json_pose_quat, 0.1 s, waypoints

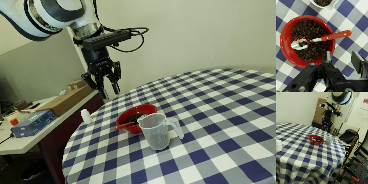R 507 3 178, -6 -3 -100, -95 30 5, 41. Camera 119 -386 329, 77 56 -31, 47 -82 -32
{"arm": {"position": [0.507, 0.003, 0.178], "rotation": [0.034, 0.591, -0.806, -0.004], "gripper": 0.041}}

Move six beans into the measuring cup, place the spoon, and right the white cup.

{"arm": {"position": [0.543, 0.015, 0.143], "rotation": [0.010, 0.666, -0.746, -0.001], "gripper": 0.042}}
